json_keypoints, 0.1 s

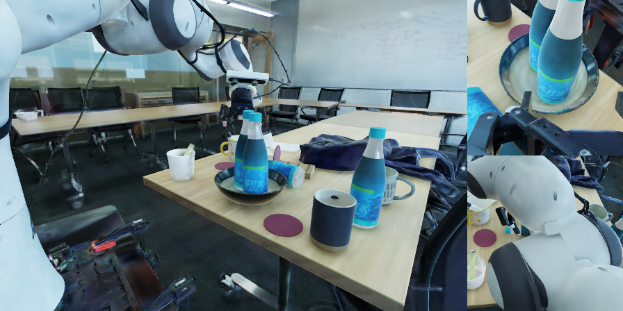R 573 177 165, -47 -59 -65, -81 58 6, 90. Camera 91 -380 325, 60 74 -30, 78 -62 0
{"arm": {"points": [629.6, 248.6, 243.7, 618.0, 145.4, 162.1, 528.4, 209.2, 168.6]}}

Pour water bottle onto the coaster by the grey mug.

{"arm": {"points": [626.8, 238.8, 241.6, 615.5, 130.5, 166.9, 525.8, 194.5, 168.8]}}
